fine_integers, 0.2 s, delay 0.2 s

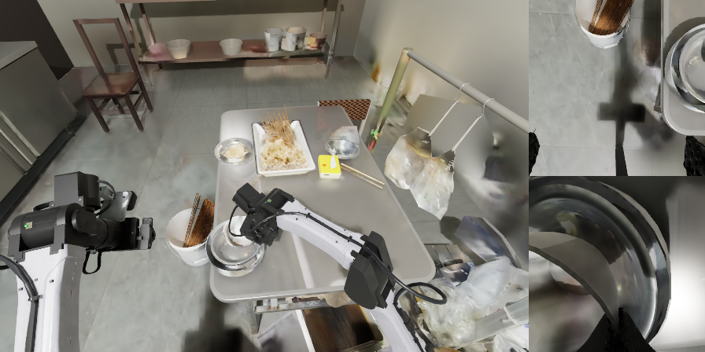R 359 66 130, 22 21 -95, -41 -87 -29, 5. L 275 353 315, 46 -1 -89, 1 -100 2, 94. Camera -50 48 838, 69 -3 -72, -6 -100 -2
35905,6597,13021,-27981,6461,-2421,508,27521,35277,31524,30406,194,7350,9393

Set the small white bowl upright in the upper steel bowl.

35230,7927,10519,-28012,6120,-1200,0,27517,35270,31539,30400,191,7357,9400
